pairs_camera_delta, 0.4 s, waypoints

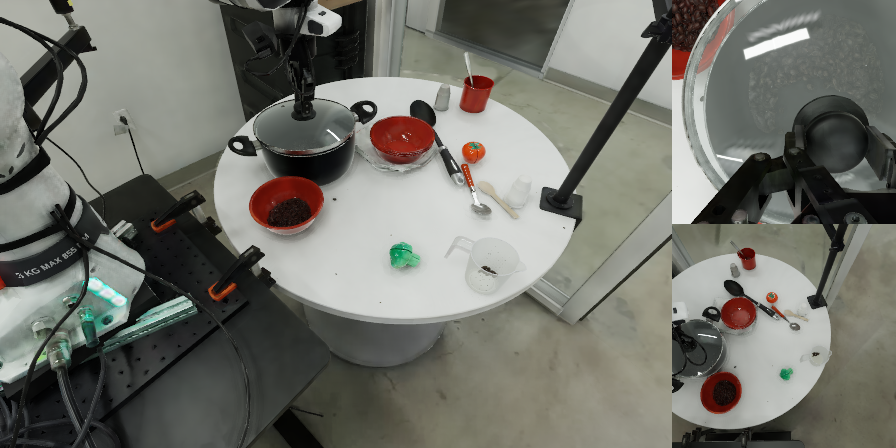R -76 -273 813, 1 70 71, -36 -66 66, 47. Camera 594, -4 -65 -75

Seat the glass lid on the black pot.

position x=+2 y=-4 z=+11 rotation rx=+1.7 ry=-0.1 rz=+0.5 grip=-40
